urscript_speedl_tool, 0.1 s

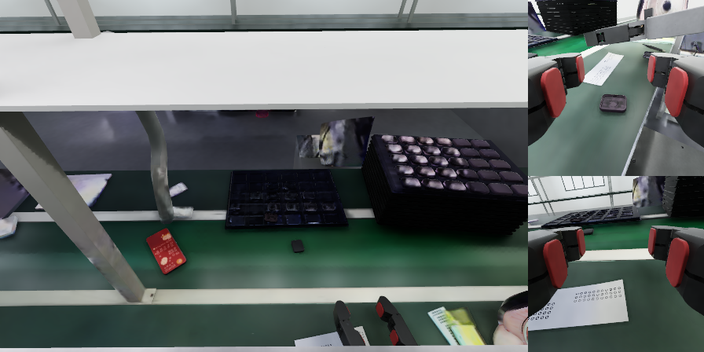R 262 733 264, -14 21 97, 99 10 12, 106. L 58 718 88, 85 24 46, 46 4 -88, 106. Base. Camera 1529, 0 68 74, 100 1 0

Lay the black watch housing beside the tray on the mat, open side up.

speedl(in_tool([0.095, -0.139, 0.239, 0.05, 0.00, -0.05]), a=5) # right
rq_move(0) # right
speedl(in_tool([0.000, 0.000, 0.000, 0.00, 0.00, 0.00]), a=5) # left
rq_move(1) # left
set_base([0.000, 0.000, 0.00])
